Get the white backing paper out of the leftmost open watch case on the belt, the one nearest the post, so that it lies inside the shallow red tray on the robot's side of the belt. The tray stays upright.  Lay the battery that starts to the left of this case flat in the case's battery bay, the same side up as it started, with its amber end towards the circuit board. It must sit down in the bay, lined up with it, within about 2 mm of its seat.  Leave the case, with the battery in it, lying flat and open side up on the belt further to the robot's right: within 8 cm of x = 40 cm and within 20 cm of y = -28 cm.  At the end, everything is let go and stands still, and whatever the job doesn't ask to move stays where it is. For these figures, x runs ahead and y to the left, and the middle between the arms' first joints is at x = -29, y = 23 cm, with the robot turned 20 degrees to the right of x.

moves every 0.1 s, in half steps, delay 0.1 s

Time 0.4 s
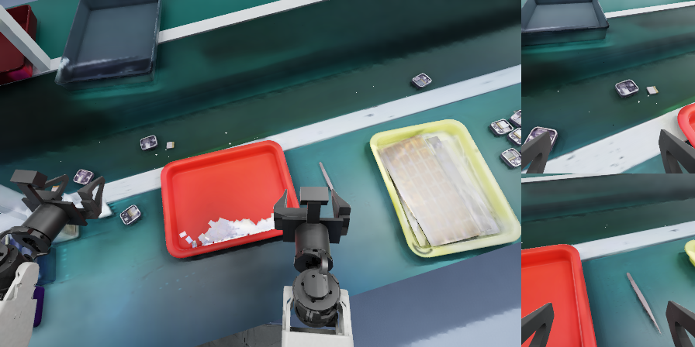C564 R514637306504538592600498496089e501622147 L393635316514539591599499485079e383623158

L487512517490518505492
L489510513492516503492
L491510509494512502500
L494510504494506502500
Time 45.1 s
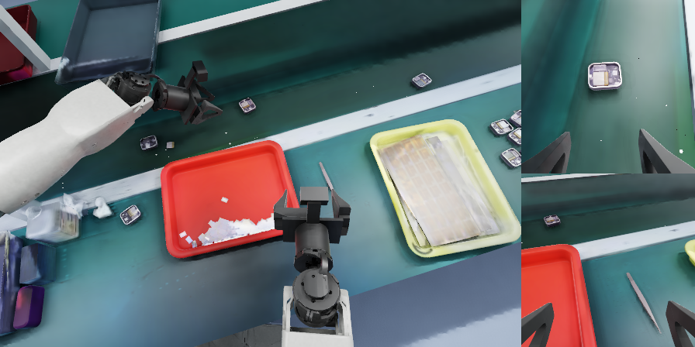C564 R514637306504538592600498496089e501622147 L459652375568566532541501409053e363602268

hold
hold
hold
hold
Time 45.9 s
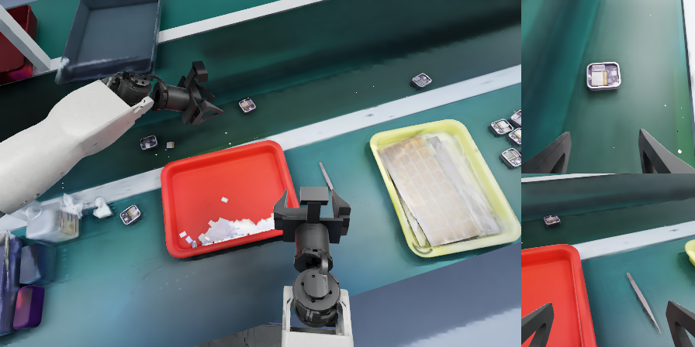C564 R514637306504538592600498496089e501622147 L460652375568566531541501409053e363602267

hold
hold
hold
hold
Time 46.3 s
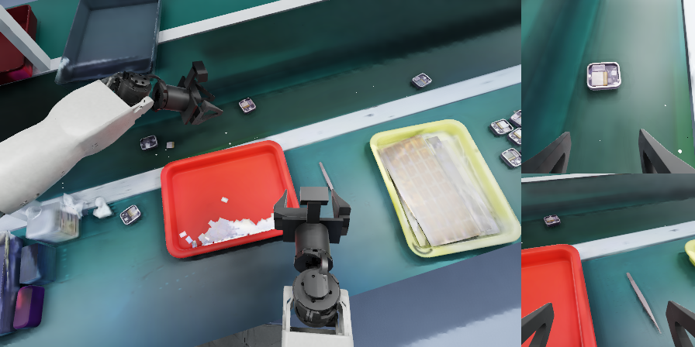C564 R514637306504538592600498496089e501622147 L459652375568566531541501409053e363602267

done
